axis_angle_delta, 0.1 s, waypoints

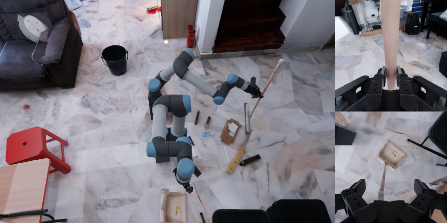R 69 -718 791, -1 -1 -100, 48 -88 0, 85. L 799 -139 722, 84 -33 -43, -39 -92 -4, 18. Camera -50 -978 1971, 8 53 -84, 99 -14 0

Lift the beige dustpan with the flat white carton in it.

right position: -3.1 -0.6 0.7; rotation: 0.06 -0.04 -1.00 9.1; gripper: 8.5
left position: 0.0 0.0 0.0; rotation: -0.67 0.65 0.36 0.2; gripper: 0.0
